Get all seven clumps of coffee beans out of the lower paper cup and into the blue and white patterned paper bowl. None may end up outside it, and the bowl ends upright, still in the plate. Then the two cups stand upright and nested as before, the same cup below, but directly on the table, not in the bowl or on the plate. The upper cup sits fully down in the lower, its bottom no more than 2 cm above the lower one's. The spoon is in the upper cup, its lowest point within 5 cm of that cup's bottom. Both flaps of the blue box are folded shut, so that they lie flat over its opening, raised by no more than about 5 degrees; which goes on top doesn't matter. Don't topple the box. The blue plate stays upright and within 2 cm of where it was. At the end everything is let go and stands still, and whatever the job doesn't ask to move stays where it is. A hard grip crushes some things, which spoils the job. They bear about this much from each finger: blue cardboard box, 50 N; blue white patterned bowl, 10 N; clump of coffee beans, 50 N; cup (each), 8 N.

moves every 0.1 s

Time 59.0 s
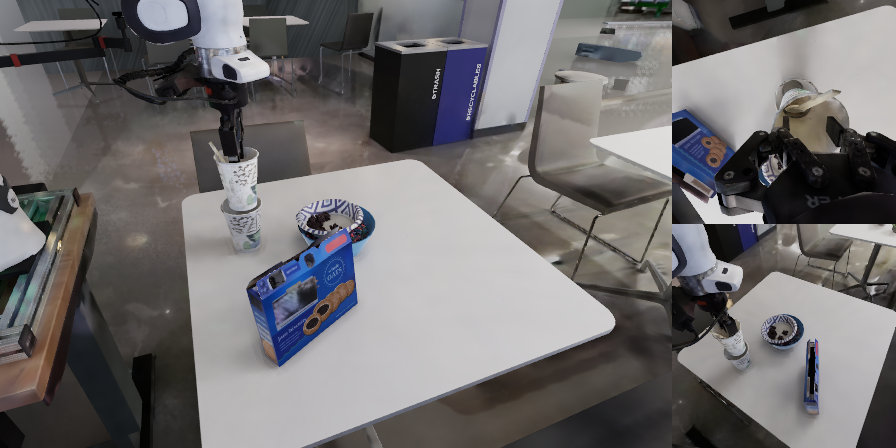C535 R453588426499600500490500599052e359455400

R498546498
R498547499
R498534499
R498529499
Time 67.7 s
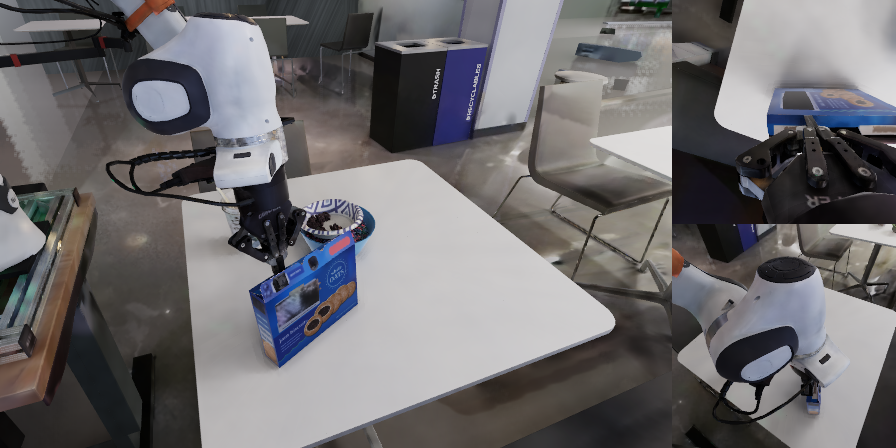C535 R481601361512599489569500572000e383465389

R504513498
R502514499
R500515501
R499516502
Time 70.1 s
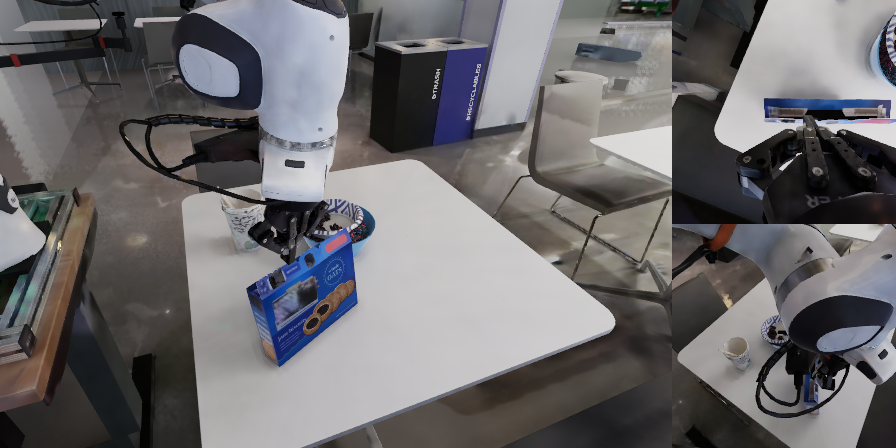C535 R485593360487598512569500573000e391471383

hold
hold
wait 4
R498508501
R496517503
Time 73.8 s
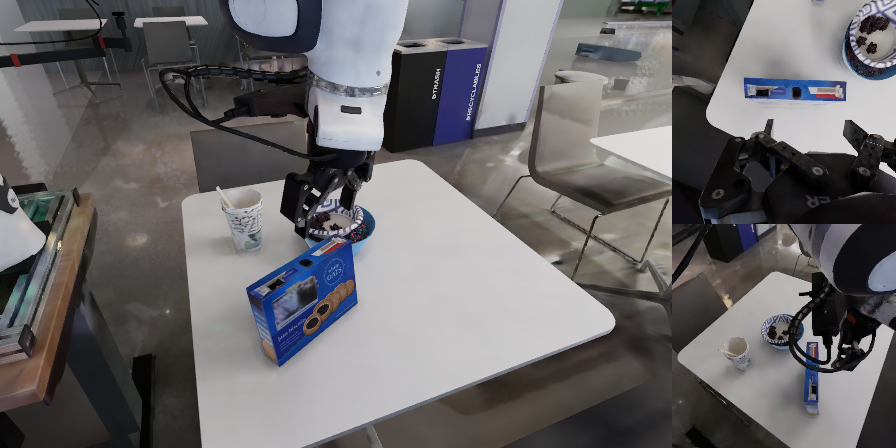C535 R498579363487598513567499574088e396476383

R503501502
R502500502
R502500503
R501500502
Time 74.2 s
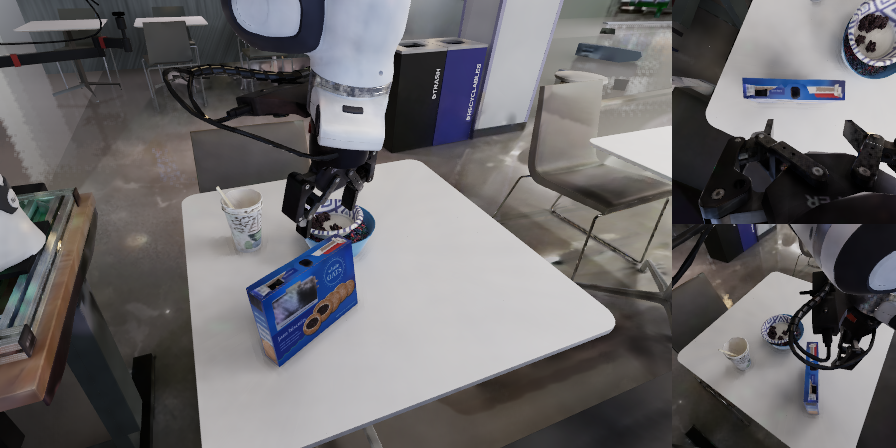C535 R499579363487598513568499573088e397476384

hold
hold
hold
hold
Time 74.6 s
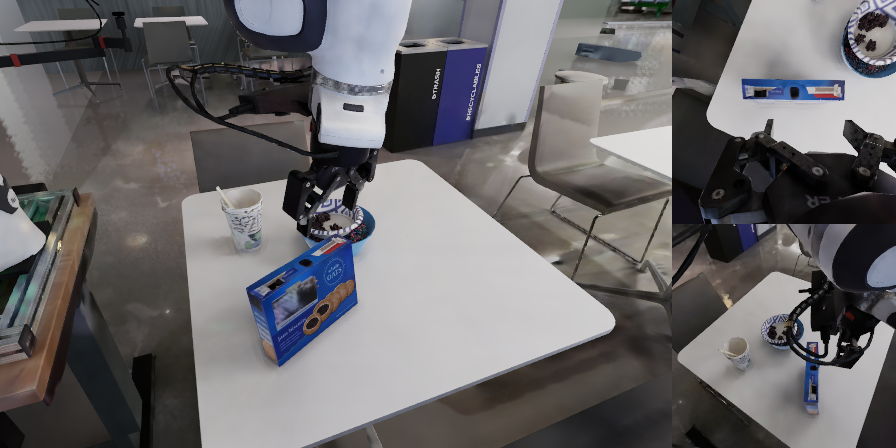C535 R499579364487598512569500573088e397476384

hold
hold
hold
hold
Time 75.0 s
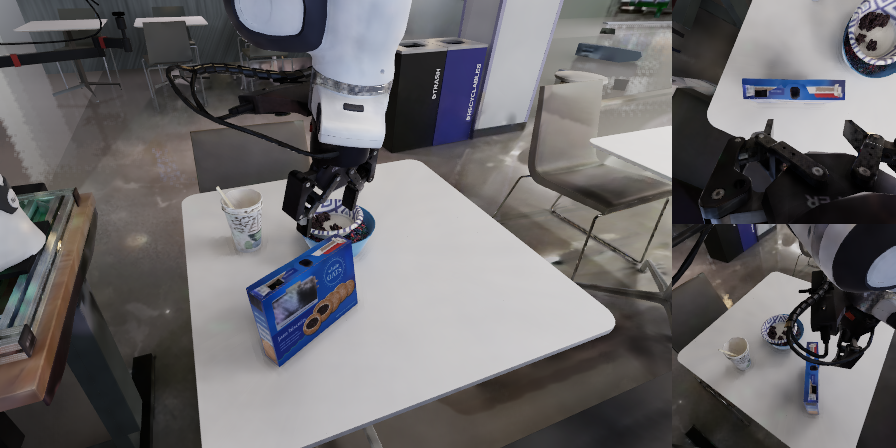C535 R499579363487598512569500573088e397476384

hold
hold
hold
hold
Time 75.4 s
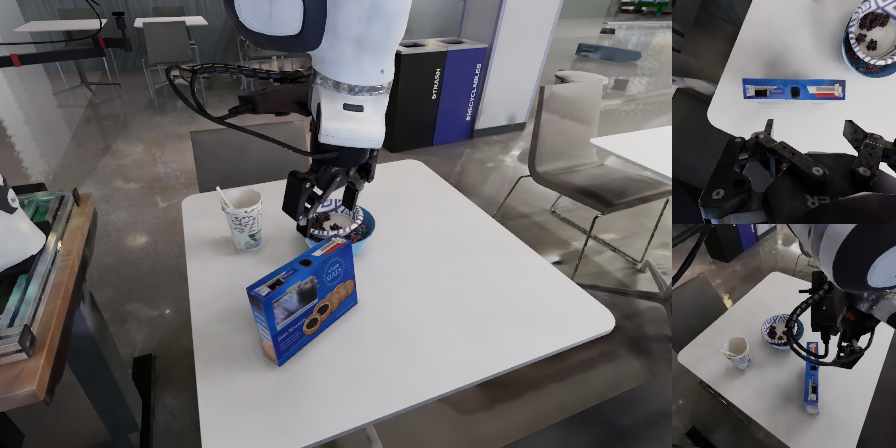C535 R499579363487598512569500573088e397476384

hold
hold
hold
hold
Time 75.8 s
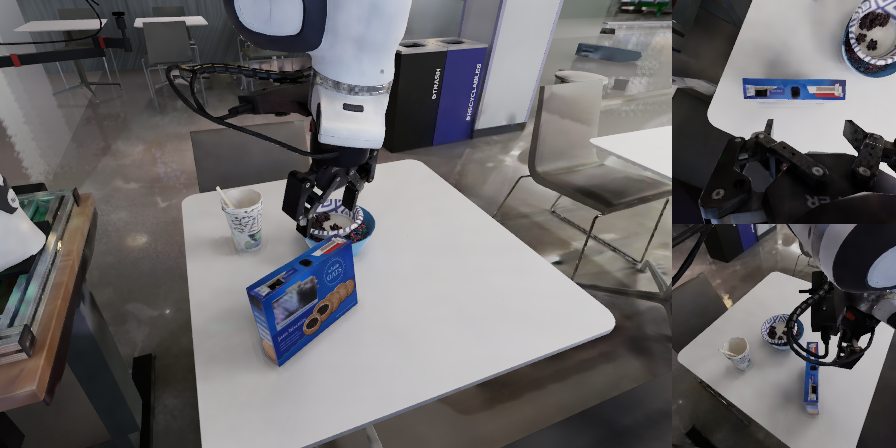C535 R499579363487598512569500573088e397476384

done
